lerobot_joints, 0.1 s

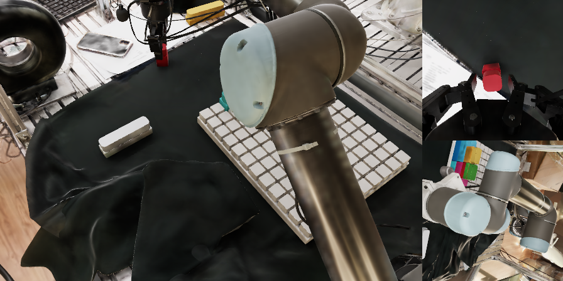R joints -10 -36 34 -88 -91 127, 834 -40 49, -1 0 -100, -70 71 1, 56. Camera 133 387 716, 45 -40 -80, -65 -76 2
{"j1.pos": -9.6, "j2.pos": -35.9, "j3.pos": 34.4, "j4.pos": -87.7, "j5.pos": -90.8, "j6.pos": 126.8, "grip.pos": 65}

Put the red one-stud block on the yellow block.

{"j1.pos": -9.6, "j2.pos": -36.2, "j3.pos": 36.0, "j4.pos": -89.3, "j5.pos": -90.8, "j6.pos": 126.7, "grip.pos": 65}
